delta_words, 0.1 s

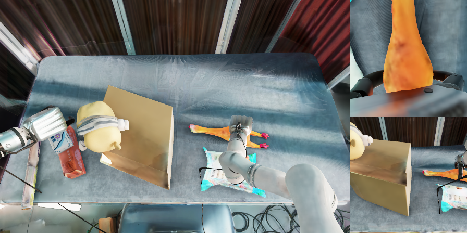R 228 823 353, -1 100 -3, 23 3 97, 64, tips 1 86 127, -8 139 145, -16 79 91, -33 80 78, -49 79 65. L -431 646 321, -36 85 39, 81 8 58, 90, tips -9 74 141, -2 150 151, 11 78 90, 26 80 78, 42 87 67. Camera 856, -2 88 47, 100 2 0

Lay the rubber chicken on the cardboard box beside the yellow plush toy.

R up 8 near 1 close 44 L right 0 close 2t500500500i500500500
